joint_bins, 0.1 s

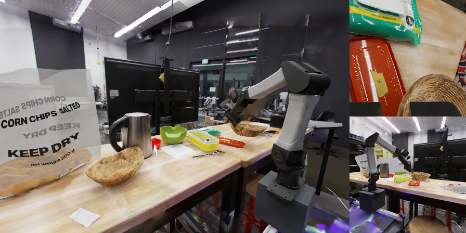R joints -25 84 59 -19 9 -33, 329 -206 131, 58 -44 -68, -8 -87 48, 3. Camera -103 616 327, 78 -60 -17, -60 -80 3

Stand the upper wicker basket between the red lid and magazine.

123 141 134 135 131 130 0
